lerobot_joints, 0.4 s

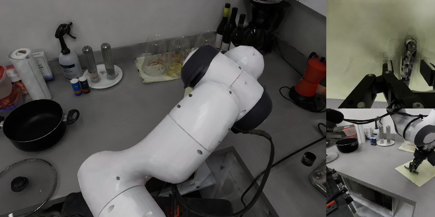R joints -51 56 30 -91 -21 136 -102, 617 -247 19, 1 19 -98, -100 6 0, 46. Camera -176 -84 874, 69 2 -73, 3 -100 0
{"j1.pos": -50.7, "j2.pos": 56.0, "j3.pos": 30.1, "j4.pos": -90.9, "j5.pos": -21.5, "j6.pos": 135.9, "j7.pos": -101.6, "grip.pos": 52}

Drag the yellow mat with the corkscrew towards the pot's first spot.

{"j1.pos": -50.7, "j2.pos": 56.0, "j3.pos": 30.0, "j4.pos": -90.9, "j5.pos": -21.8, "j6.pos": 135.9, "j7.pos": -101.6, "grip.pos": 7}
